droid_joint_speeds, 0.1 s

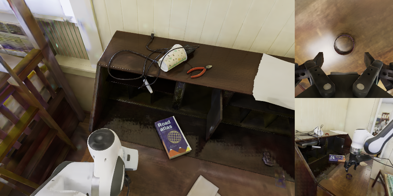R joints -5 2 14 -148 -2 150 46, 441 70 62, 0 0 -100, -58 -81 0, 82. Camera 265 -81 866, 58 11 -81, 19 -98 0

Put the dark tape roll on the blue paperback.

[0.00, 0.12, 0.00, -0.02, -0.06, 0.14, 0.04, 0.07]
